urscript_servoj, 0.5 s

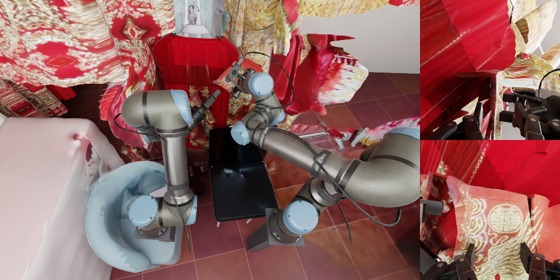R joints -43 -84 -115 -30 65 -24, 565 -64 1189, 74 16 -66, 62 -53 57, 63. L joints -84 -128 -121 104 43 -82, 527 34 1161, 64 -65 41, -64 -16 75, 48. Camera -191 47 1896, 52 1 -85, 4 -100 1
servoj([-0.7527, -1.4622, -2.0035, -0.5237, 1.1325, -0.4204]) # right
rq_move(72) # right
servoj([-1.4609, -2.2332, -2.1176, 1.8173, 0.7584, -1.4329]) # left
rq_move(115) # left

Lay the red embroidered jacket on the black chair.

rq_move(188) # right
servoj([-1.5293, -2.2211, -2.0169, 1.6748, 0.7950, -1.3581]) # left
rq_move(135) # left
